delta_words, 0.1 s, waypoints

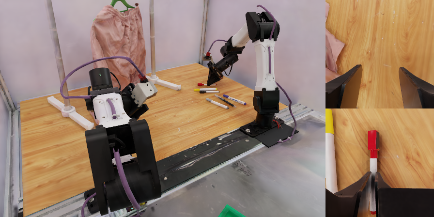R 253 509 1109, -75 66 3, 0 -4 100, 8. L -103 404 648, 47 44 76, 52 56 -65, 50. Camera 532, 0 52 85, 100 0 0

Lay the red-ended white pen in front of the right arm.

R down 4 near 11 tipnear 3 tipleft 1 close 8 L left 3 up 3 away 2 tipaway 1 ccw 1 close 1
